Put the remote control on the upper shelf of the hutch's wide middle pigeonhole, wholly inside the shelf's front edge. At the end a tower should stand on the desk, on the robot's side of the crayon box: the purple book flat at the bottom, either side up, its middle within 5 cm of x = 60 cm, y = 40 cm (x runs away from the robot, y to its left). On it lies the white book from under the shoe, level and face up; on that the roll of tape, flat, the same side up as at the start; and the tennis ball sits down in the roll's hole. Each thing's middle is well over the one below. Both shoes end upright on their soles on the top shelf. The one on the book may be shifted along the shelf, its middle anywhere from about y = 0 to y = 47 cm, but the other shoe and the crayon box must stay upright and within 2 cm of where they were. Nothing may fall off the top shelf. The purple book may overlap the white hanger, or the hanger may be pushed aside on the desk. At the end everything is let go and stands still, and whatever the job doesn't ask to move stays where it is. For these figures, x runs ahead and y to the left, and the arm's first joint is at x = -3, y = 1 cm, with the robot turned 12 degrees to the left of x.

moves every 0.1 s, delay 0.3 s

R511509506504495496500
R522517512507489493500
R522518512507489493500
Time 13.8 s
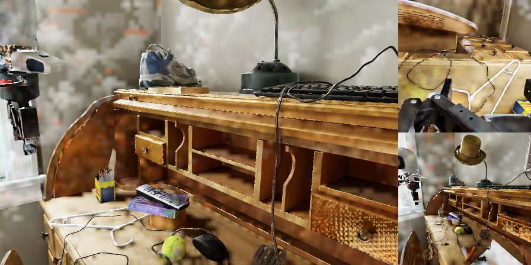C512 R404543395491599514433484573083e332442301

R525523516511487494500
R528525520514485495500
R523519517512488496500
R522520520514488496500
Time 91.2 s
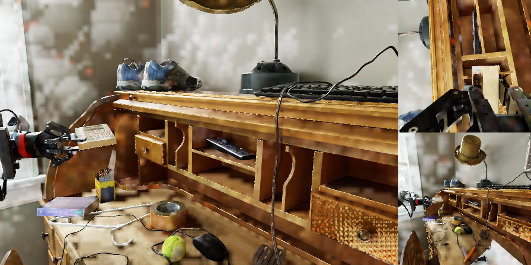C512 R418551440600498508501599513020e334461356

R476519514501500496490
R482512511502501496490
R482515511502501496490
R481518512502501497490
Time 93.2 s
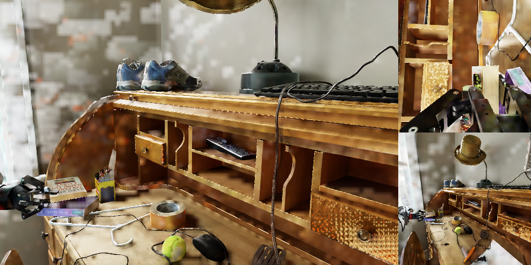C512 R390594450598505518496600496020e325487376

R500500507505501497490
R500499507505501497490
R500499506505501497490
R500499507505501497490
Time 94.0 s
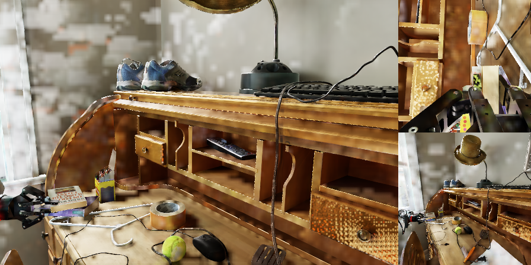C512 R390603450598505518496600494020e324493379

R501488506505501496490
R501489505505501496490
R501492503503501497490
R501496501
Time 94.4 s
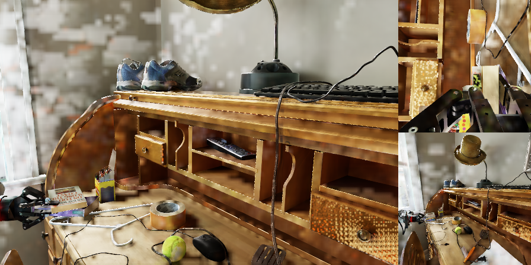C512 R389603451598505518496600496020e324495379

hold
hold
hold
hold
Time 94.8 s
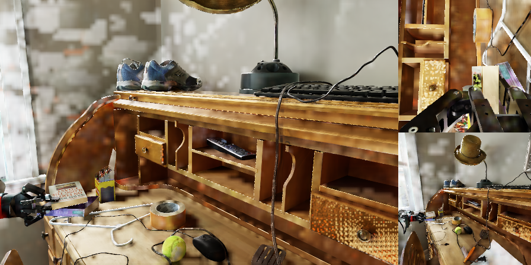C512 R389601452599502517498600500020e323495379

hold
hold
hold
R500504500
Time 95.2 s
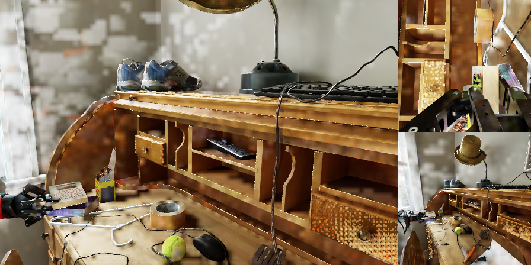C512 R390601452599501517499600500020e323496380

R500507500
R500510500
R500512501
R500513501
R500513501
R500510501
R500507501
R500504501
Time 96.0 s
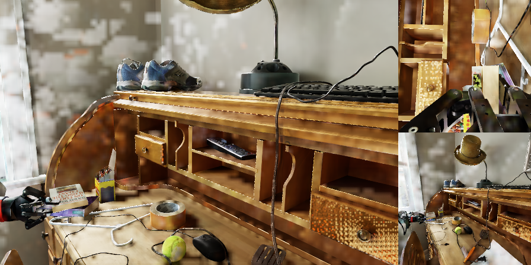C512 R390603452599501517499600499020e323498380

R500502501
R500502501
hold
hold
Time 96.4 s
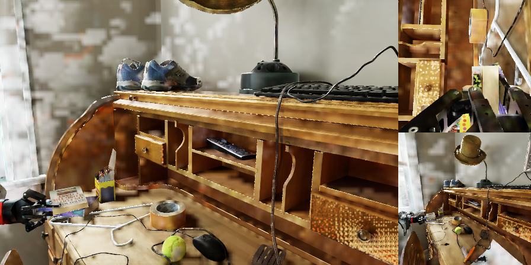C512 R390606452599501517499600499020e323499381

hold
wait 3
R500500500500500501529
R500500500500500501529
R500500500500500501529
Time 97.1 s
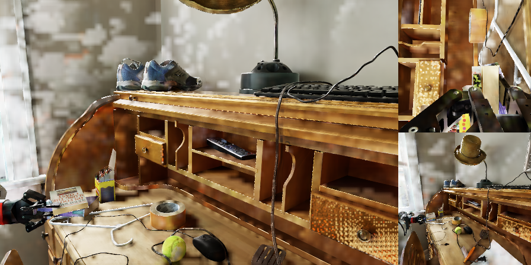C512 R390606452599501517499600499020e323500381

R500501500500500501521
R500501499500500501512
hold
hold
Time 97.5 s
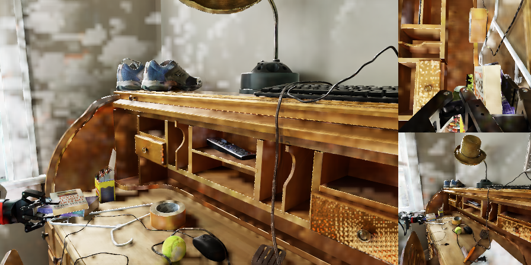C512 R390606452599501517499600500041e323500381

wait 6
R489500498
R477499496
R464498493
R454494491
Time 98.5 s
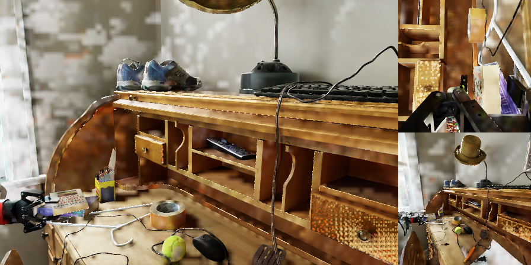C512 R390606452599502517498600500049e323500381

R456493491
R463485488503505501500
R473477487507510505500
R490470489510514509500
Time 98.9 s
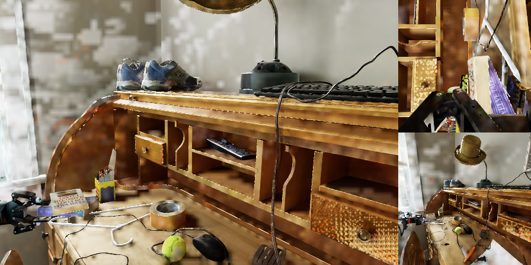C512 R381608451598505517495600500049e320499380

R502465492512516511500
R510466494514518512500
R500500500500500500500
R500500500500500500500
